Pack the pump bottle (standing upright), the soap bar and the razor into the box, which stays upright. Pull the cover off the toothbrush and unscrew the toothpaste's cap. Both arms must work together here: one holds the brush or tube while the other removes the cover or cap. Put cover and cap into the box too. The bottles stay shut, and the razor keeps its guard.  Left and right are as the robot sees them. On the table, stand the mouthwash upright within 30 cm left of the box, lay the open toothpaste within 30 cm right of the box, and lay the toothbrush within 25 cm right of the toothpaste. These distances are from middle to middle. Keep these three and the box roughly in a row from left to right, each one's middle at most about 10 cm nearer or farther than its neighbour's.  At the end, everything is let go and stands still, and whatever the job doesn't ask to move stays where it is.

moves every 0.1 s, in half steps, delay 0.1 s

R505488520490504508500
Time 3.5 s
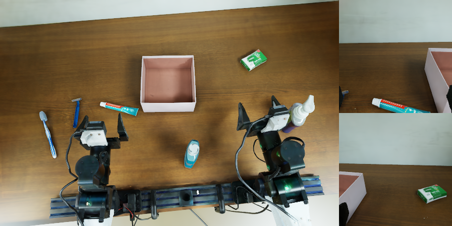C571 R560670317484502599599505515098 L449670307493511599600501507098

R508476538481508515500
R515492573459518528495
R524506597446528538495
R533528618432542543493 L482490505488496507494
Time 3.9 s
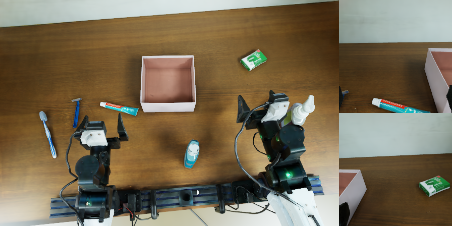C571 R560671324487519597599514510095 L449670307493511599600501507098

R536532624430554545495 L461480510477492515494
R540530628432564541494 L431494521449490522488
R544530632436572537500 L415510530431494525488
R546526636443580529494 L400536539413502518488
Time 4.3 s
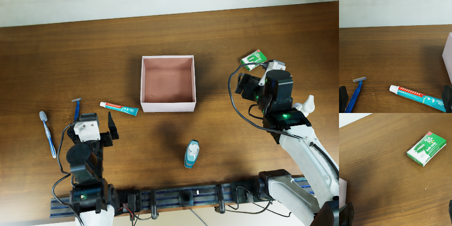C571 R563682345504569572591527469086 L437675310481540590598510517083

R546528638445584522500 L394546543407510512488
R546530632451584512495 L388542545414518498488
R546530630458584502500 L384540547423520486488
R542536596466570494500 L410538532443520479488
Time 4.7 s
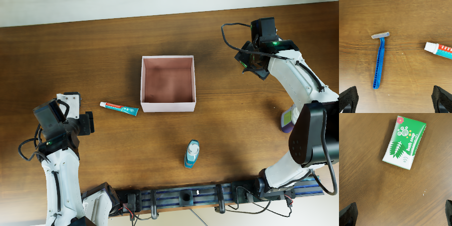C571 R567688363519591537573512433081 L421688315484583554599512510068

R537544570474558491500 L439542519459518476488
R530530535486538491500 L471522511481514485488
R523512525500524494500 L485500515498510494488
R519496517506514494500 L493484518506508500488
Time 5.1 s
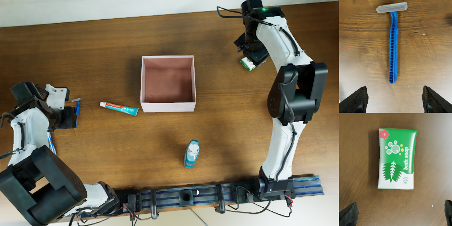C571 R570696373529595514553497415080 L411697316498596529600501502047

R517494513504508494500 L493482516506504500489
R516498509502506494500 L493484514506502498494
R516500507502504494500 L493486514506502498500
R512504505 L495490512
